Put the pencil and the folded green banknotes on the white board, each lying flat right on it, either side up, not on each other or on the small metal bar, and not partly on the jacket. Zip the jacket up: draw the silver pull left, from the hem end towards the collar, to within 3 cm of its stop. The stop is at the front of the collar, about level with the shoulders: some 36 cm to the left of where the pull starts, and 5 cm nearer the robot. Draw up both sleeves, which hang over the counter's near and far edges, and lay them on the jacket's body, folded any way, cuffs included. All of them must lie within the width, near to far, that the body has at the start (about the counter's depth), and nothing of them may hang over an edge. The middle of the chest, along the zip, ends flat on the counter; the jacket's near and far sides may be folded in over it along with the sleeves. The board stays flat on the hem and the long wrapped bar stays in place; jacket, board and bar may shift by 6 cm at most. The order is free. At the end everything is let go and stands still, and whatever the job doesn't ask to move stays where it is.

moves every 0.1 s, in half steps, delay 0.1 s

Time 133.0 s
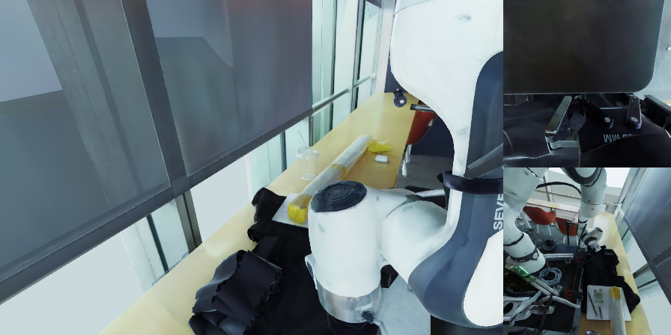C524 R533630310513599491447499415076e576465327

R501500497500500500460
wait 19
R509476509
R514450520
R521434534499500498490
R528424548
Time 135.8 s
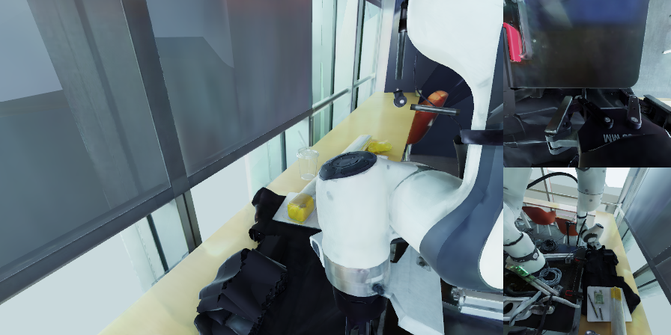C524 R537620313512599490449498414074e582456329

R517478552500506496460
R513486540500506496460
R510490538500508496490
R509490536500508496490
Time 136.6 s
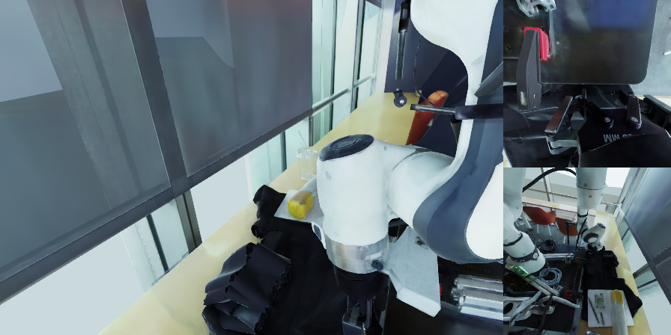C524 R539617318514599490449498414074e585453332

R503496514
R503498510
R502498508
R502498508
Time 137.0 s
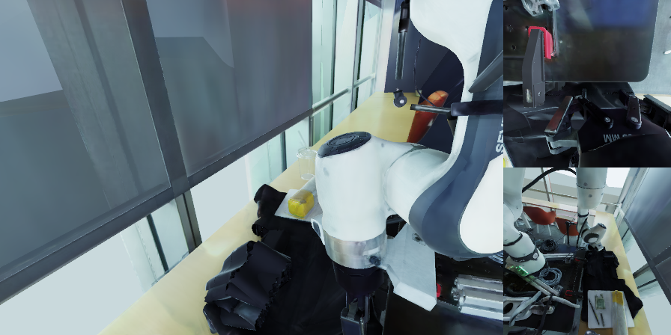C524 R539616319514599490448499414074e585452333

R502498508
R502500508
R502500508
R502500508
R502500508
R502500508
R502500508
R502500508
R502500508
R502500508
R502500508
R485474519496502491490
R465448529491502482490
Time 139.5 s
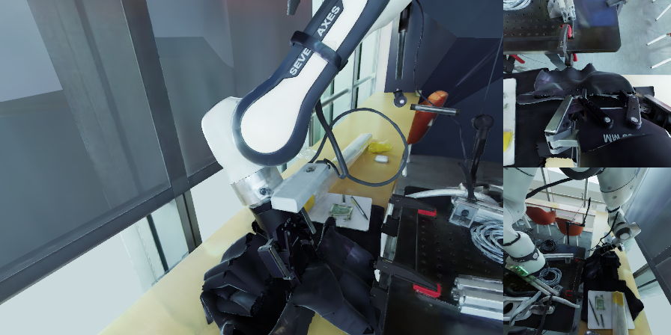C524 R516597336541587472445499416074e581462344

R404558541507496510490
R413558536508494512490
R415562540512494516490
R421564539515492517490
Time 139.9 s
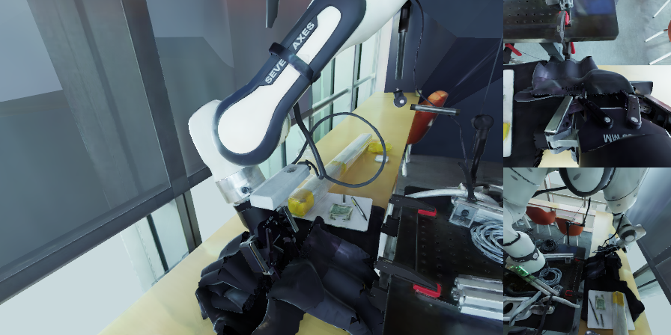C524 R508599340539588471444498417074e578468346

R423566538516492519490
R428564536516492519490
R434562533515492517490
R441560529515494517490
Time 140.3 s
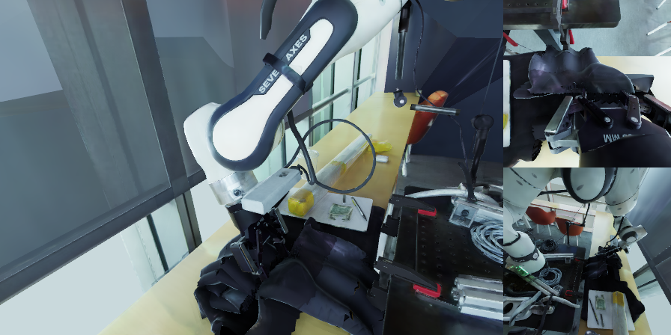C524 R503602343535590474445498417074e576472346

R443558528515494517490
R446556527514494515490
R448554526514494515490
R450554525514494515490
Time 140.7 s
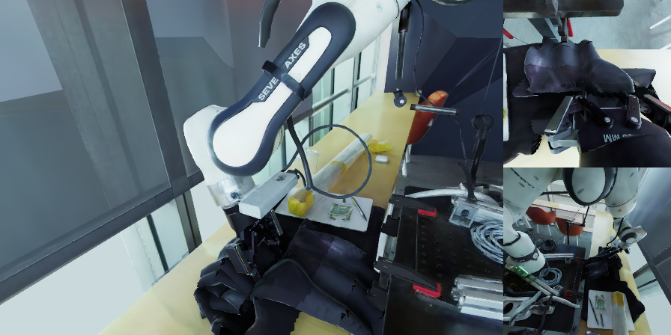C524 R500604344532592476445498417074e576473346

R450554525514494515490
R455550522513494513490
R460546518512494510490
R464544518512494510490
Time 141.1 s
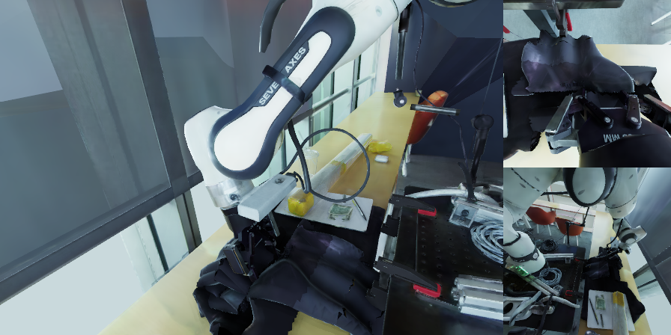C524 R498606346529593478445497417074e575474346

R464544518511494508490
R464544518511494508490
R464544518511494508490
R470542515509494509490
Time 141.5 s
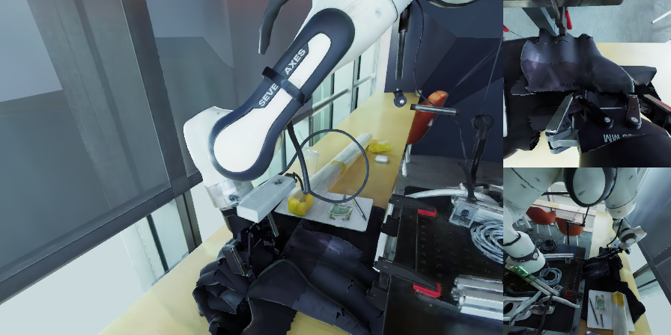C524 R497606346529593479445498417074e575474346

R470536512508494507490
R473534513506494508490
R475532512505494506490
R476532514505494506490
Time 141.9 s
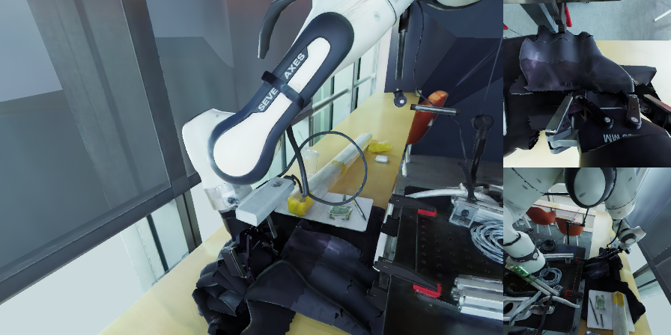C524 R496607346528594480445498417074e574475345

R476532514505494506490
R475540512505494506490
R473546513505494506490
R470552512505494506490
R470556512505494506490
R470560512505494506490
R470564512505494506490
R470566511505494506490
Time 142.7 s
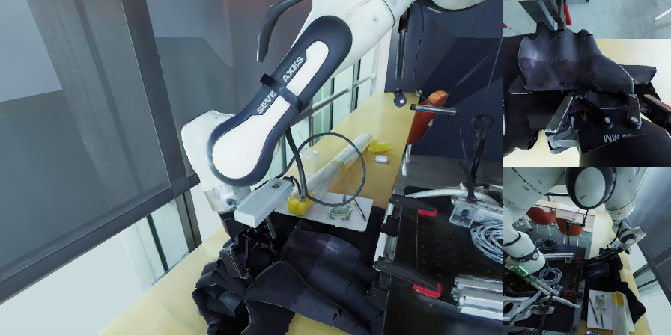C524 R496608346528594480445499417074e574476345

R470564511505494506490
R471564510505494506490
R471564510505494506490
R473562509505494506490
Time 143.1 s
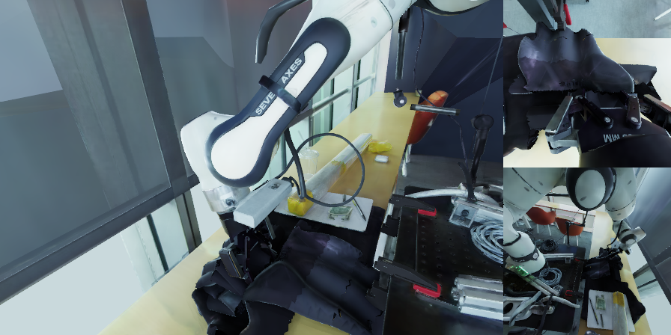C524 R495608347528594480445499417074e574477345

R473562509505494506490
R473562509505494506490
R473562509505494506490
R473562509505494506490
R481538507505494506516
R487514506505494506516
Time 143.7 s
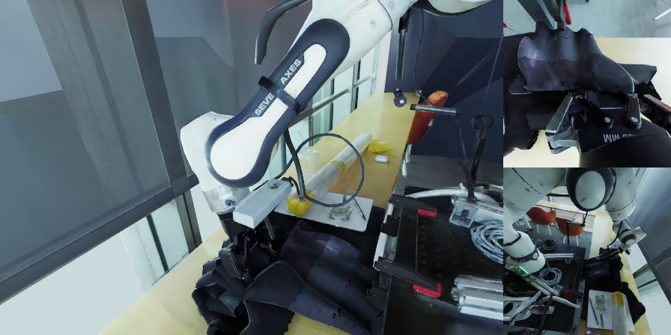C524 R495609347528594480445499417074e574477345

R478468513505494506516
R470424521505494506509
R488386512504492504500
R514364497501490502500
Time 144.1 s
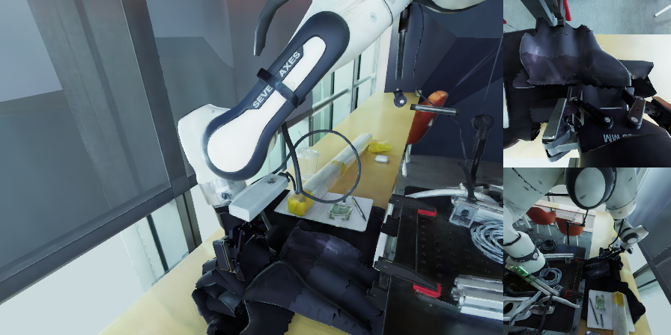C524 R492604349525595481445498417089e575474345

R555396475498486501475
R588436456496484500475
R612472442491482500478
R594494447492486502489
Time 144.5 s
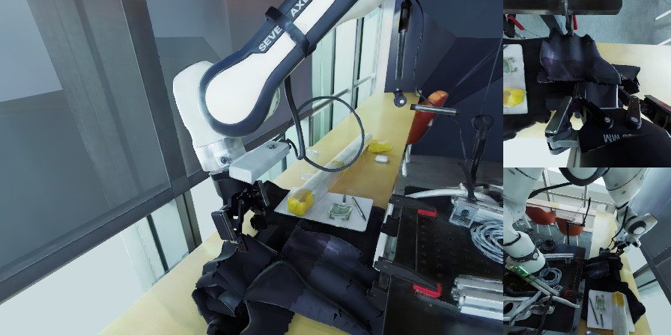C524 R495588349525595483449498414071e580463343

R593508449493486504500
R593516449494484505500
R600520446495482507500
R581514451496484506500
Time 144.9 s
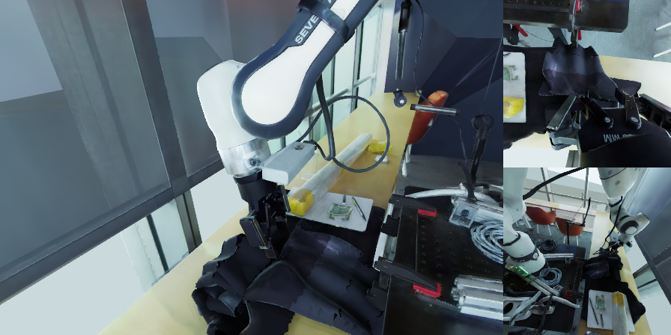C524 R507589345525595483454496411064e586455342

R576526455501482506500
R573538459506480508500
R573550462512476510500
R562544467513478507500
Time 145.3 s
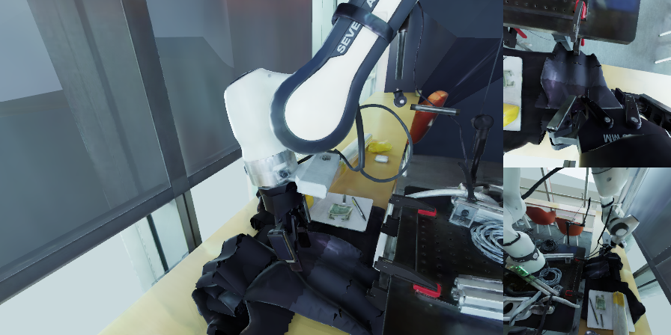C524 R517594340524596485460496409064e589451341

R554540469513480507500
R544534476513482507500
R538530481513486507500
R534526483512488505500
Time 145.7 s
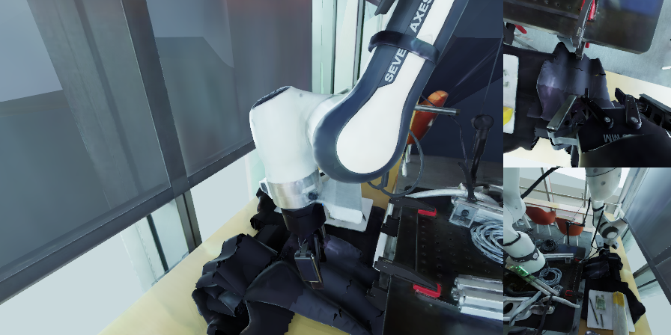C524 R524601337522597491469498405064e590450339

R528522484511490504500
R522516485509492504500
R518514487509494504500
R515512486509494504500
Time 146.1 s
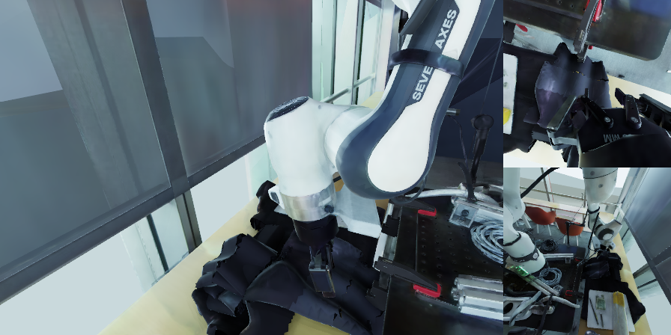C524 R528605336521598495473501404064e589450338

R515512486508494503500
R515512486508494503500
R511510486506494504500
R507506487506496504500
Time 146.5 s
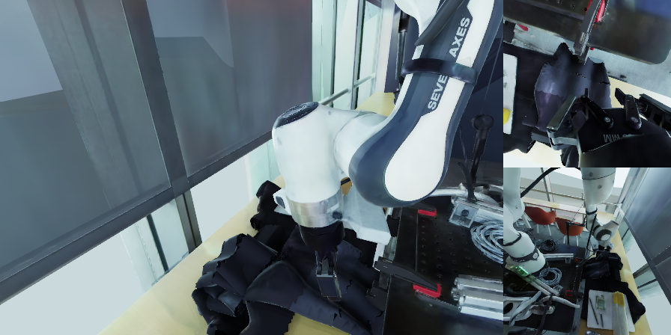C524 R530607336520598497475503403064e589450337

R504504489505496502500
R501502488
R501500488
R501500488
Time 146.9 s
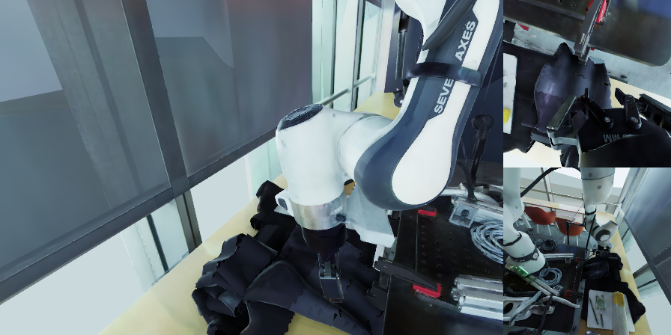C524 R531608336520598498476503403064e589450336

R501500488
R501500493
hold
hold
